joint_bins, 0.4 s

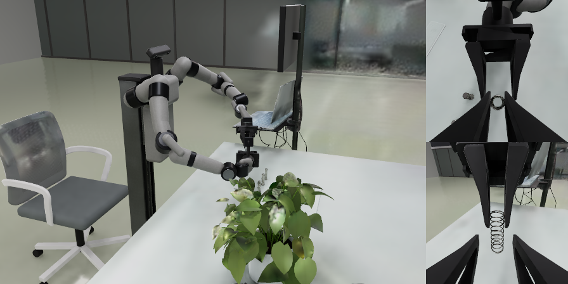R joints -25 31 -34 -73 41 -18 -90, 441 -27 161, -30 95 0, 95 30 -1, 39. L joints -48 50 -56 -118 43 36 -24, 439 -12 189, 21 -69 -69, -96 -29 -1, 16. Camera 851 -1664 828, -31 89 -34, 94 33 0

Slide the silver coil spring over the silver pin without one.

118 148 116 109 115 135 152 113 159 143 144 154 115 60 102 30
